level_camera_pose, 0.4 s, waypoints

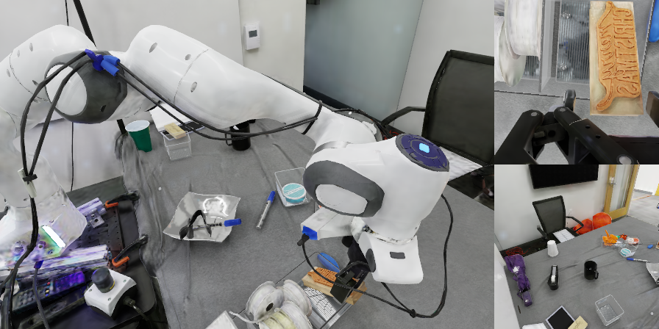R 169 547 338, -12 99 9, 75 3 66, 69. Camera 635, -4 57 82, 100 7 0
R542637335488599509575503566069

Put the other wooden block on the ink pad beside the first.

R544642334489599508574503567069
